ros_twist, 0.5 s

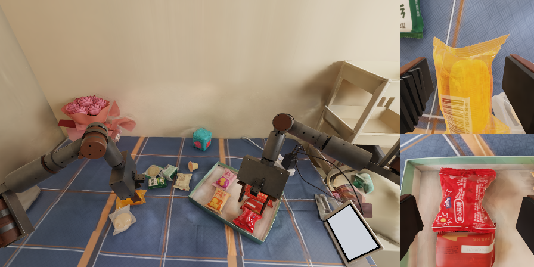R 531 -172 84, -40 27 -87, 56 83 0, 69. L 593 237 53, 4 -20 -98, -98 -22 1, 52. Base. Camera 144 0 639, 82 0 -58, 1 -100 1

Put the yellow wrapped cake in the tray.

right_twist: {linear: {x: 0.000, y: 0.000, z: 0.000}, angular: {x: 0.00, y: 0.00, z: 0.00}}
right_gripper: {position: 0.069}
left_twist: {linear: {x: 0.001, y: 0.002, z: 0.049}, angular: {x: 0.00, y: 0.00, z: 0.00}}
left_gripper: {position: 0.050}
cmd_vel: {linear: {x: 0.000, y: 0.000}, angular: {z: 0.000}}
